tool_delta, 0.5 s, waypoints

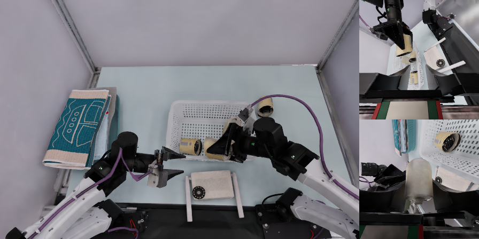R 75 742 342, -78 46 41, 55 83 10, 63. L -40 734 297, 97 25 -4, -17 57 -80, 45. Camera 959, -5 84 53, 100 6 0

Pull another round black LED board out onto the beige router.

R455475478541500499459 L522489520503522515501
